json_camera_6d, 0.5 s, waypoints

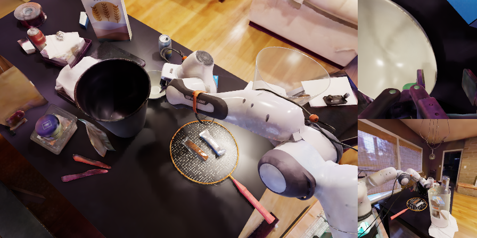R -64 -107 1053, -44 28 86, 52 86 -2, 45. Camera 959, 0 -46 -89
{"arm": {"position": [-0.064, -0.107, 1.053], "rotation": [0.737, -0.434, 0.518, 0.516, 0.856, -0.017], "gripper": 0.045}}

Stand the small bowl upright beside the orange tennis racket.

{"arm": {"position": [-0.077, -0.108, 1.080], "rotation": [0.742, -0.431, 0.514, 0.508, 0.861, -0.012], "gripper": 0.044}}
